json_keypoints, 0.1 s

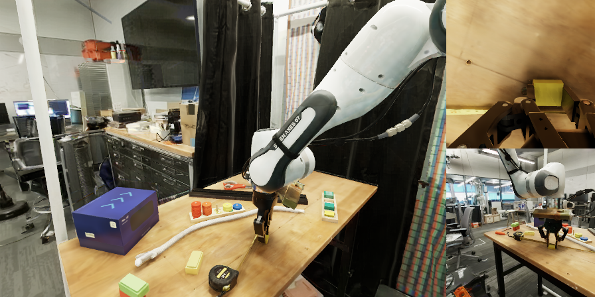R 493 -34 16, 0 0 -100, -35 94 0, 30. Camera 125 469 470, 71 -66 -25, -68 -73 -3
{"arm": {"points": [492.8, -33.9, 136.5, 501.6, -57.4, 16.5, 483.9, -10.2, 16.5]}}

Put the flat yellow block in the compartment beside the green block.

{"arm": {"points": [492.6, -33.6, 142.1, 499.6, -52.8, 22.0, 485.0, -14.2, 22.1]}}
